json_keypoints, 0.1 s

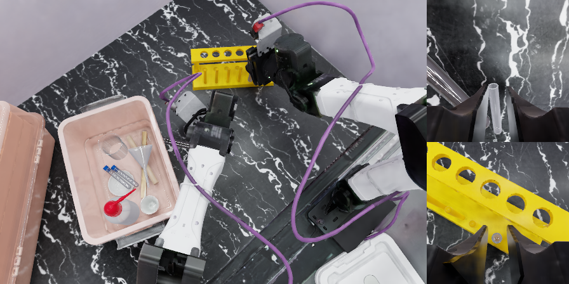R 411 -360 90, 86 -13 -49, -14 -99 2, 23. L 340 -166 20, 44 -18 -88, 6 -97 22, 23. Camera 152 6 776, 23 -20 -95, -66 -76 1
{"right": {"points": [307.7, -344.8, 149.8, 413.8, -338.7, 90.0, 407.8, -381.7, 90.8]}, "left": {"points": [288.1, -144.6, 125.5, 341.7, -186.6, 24.4, 339.2, -145.1, 14.8]}}

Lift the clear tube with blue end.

{"right": {"points": [307.7, -344.8, 149.8, 413.7, -339.0, 90.0, 407.9, -381.4, 90.8]}, "left": {"points": [285.7, -145.5, 127.2, 339.7, -187.7, 26.5, 337.3, -147.1, 16.8]}}
